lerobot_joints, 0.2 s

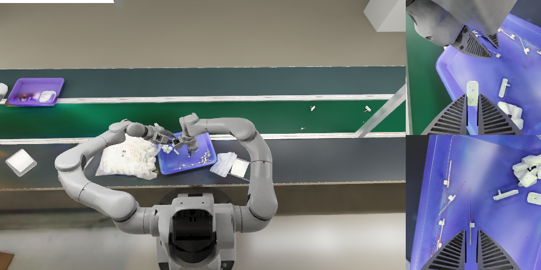R joints 28 -8 -119 -83 36 -40 55, 494 26 38, 1 0 -100, 91 42 1, 18. L joints -22 67 114 -102 -12 -9 -36, 559 128 98, 28 -55 -79, -76 37 -53, 17. Camera -183 -16 1326, 53 -2 -85, -2 -100 1
{"right_j1.pos": 27.7, "right_j2.pos": -8.3, "right_j3.pos": -118.8, "right_j4.pos": -82.6, "right_j5.pos": 36.3, "right_j6.pos": -39.9, "right_j7.pos": 54.9, "right_grip.pos": 15, "left_j1.pos": -22.1, "left_j2.pos": 67.3, "left_j3.pos": 114.3, "left_j4.pos": -102.2, "left_j5.pos": -11.8, "left_j6.pos": -9.1, "left_j7.pos": -36.0, "left_grip.pos": 15}

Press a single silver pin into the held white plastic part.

{"right_j1.pos": 26.5, "right_j2.pos": -7.7, "right_j3.pos": -118.9, "right_j4.pos": -81.6, "right_j5.pos": 36.0, "right_j6.pos": -39.6, "right_j7.pos": 54.3, "right_grip.pos": 15, "left_j1.pos": -16.9, "left_j2.pos": 69.9, "left_j3.pos": 113.6, "left_j4.pos": -99.5, "left_j5.pos": -21.3, "left_j6.pos": -11.3, "left_j7.pos": -28.5, "left_grip.pos": 0}
